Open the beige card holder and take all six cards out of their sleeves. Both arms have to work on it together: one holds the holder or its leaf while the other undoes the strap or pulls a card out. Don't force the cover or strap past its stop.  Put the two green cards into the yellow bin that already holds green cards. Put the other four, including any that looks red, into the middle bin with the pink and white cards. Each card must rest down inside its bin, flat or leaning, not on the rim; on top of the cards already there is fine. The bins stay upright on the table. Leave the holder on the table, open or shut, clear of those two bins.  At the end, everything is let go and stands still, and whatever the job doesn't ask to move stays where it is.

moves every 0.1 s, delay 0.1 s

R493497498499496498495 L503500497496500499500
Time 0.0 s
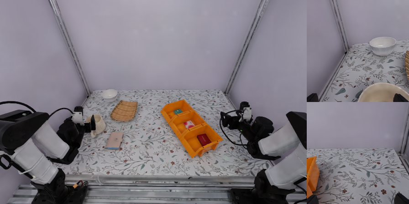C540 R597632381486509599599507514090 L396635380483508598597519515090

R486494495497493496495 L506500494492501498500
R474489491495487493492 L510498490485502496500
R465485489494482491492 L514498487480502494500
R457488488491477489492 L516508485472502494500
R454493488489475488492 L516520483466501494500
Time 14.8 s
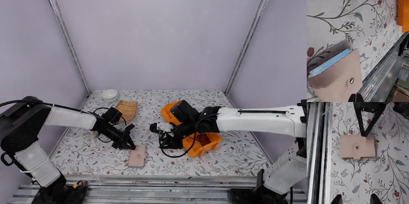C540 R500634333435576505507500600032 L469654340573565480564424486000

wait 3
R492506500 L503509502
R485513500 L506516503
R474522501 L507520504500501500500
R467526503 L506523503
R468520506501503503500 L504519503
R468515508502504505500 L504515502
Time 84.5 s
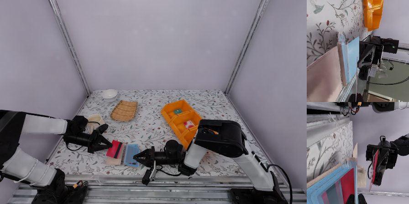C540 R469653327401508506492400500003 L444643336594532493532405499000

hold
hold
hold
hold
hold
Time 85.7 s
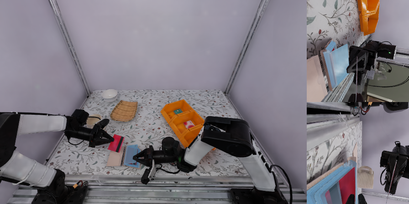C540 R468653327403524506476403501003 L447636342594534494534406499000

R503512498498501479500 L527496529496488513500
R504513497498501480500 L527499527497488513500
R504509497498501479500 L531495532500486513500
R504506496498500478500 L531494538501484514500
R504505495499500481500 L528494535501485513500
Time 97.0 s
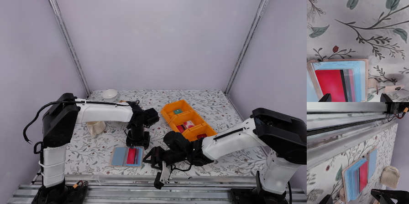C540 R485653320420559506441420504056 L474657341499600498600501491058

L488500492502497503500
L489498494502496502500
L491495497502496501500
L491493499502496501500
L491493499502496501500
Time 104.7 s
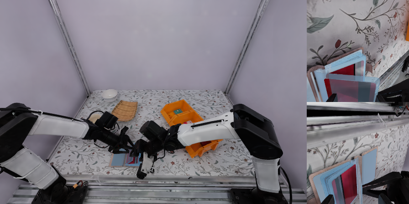C540 R470654327432573502427432505052 L465656339571570495570429499043

R487496504503501503500 L504496502
R489493504503501504500 L503497503
R490492503502501504500 L502498503
R491491502502501504500 L502498503
R491491502502500504500 L501499502
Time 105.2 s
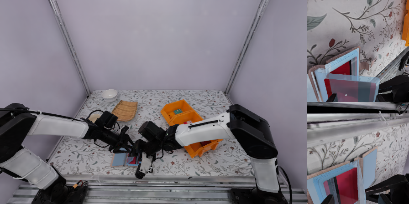C540 R469655328432574502427432505052 L466655339572569495569428499043

R491492502502500504500
R492492502502501503500 L500502501
R494495501 L499502500
R497498499 L499502500
L499502500
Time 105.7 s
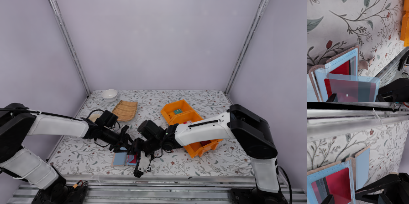C540 R467652329430571505429430504052 L466655340572569495569427499043

R501502499 L499502500
R501502499 L499502500
R501501500 L499502500
R501501500 L499502500
L499502500
L499502500
L499502500
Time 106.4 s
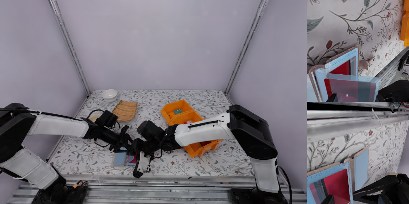C540 R466652328430571505429430504052 L466655340572569495569427499043

L499502500
L499502500
R501501500500499500494 L499502500500499501504
R501501500500499500494 L499502500
R501501500500499500489
R501501500500499500489
R501501500500499500489
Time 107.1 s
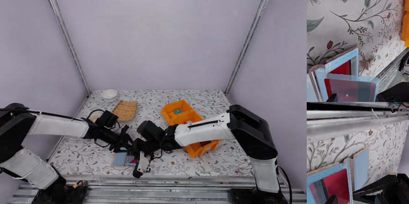C540 R466652328430571505429430504039 L466655340572569496569428498043

R501501500500499500489
R501501499500499500489
R501501499500499500489
R501501498500499500489
R501501499500499500489
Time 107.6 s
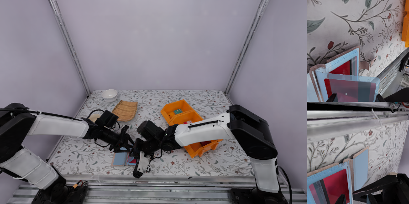C540 R466652328430571504429430504020 L466655340572570496570428499043

R501501499500499500489
R501501499500500500491
R499500499500500500493
R498498499500500501495
R497497501
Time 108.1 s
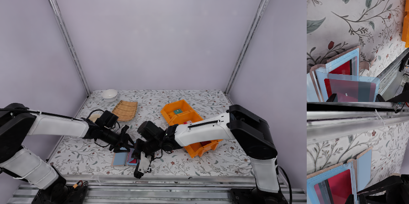C540 R467654328431572504428431504004 L466655340572570496570428499043

R498497501
R498497500
R498497501500500502504
R498497501 L500500499500500499514
R498497501 L500500500500500500513
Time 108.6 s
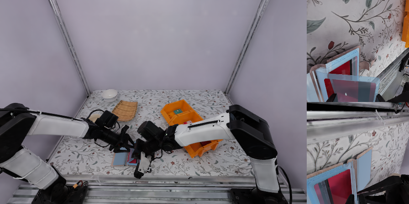C540 R467654328431572504428431504004 L466655340572570496570428499045

R498496500 L500500499500501500510
R497495500
R497495500
R497495500
R497495500 L492494499
R497495501 L484488499
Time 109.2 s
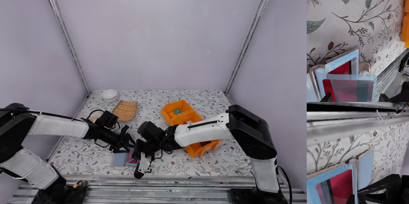C540 R467654328431572504428431504003 L466655340572569496569428499055

R498495501501500508500 L480486497499501493500
R501496501501501514500 L479484495499502486500
R506501499501501517500 L480486491500503479494
R506497498501501520500 L482488488500504474494
R502488501501502524500 L486485490502505471489
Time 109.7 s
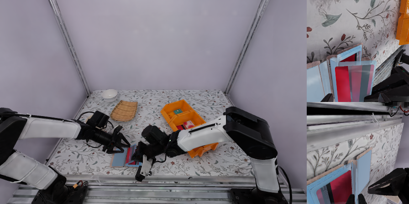C540 R468657327421562504438421502003 L457654338579561495561421505050

R500483502501502525500 L490481494504505470489
R498482503501502520500 L497480497506506476489
R497484504501502520500 L501484497506506480489
R498489504501502521500 L503490496505505483489
R502498504500502518500 L504496496504504487489
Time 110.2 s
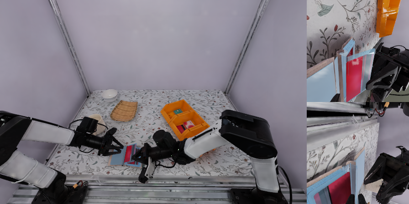C540 R467651326407537505463407500003 L454651336592539494539408503030

R504506504500502513500 L506499498503503491489
R503503505500502511500 L508498501503502494493
R502499505500503511500 L509499502502501495500
R502500505500503509500 L508500499501501496500
R504503505499503512500 L506501498
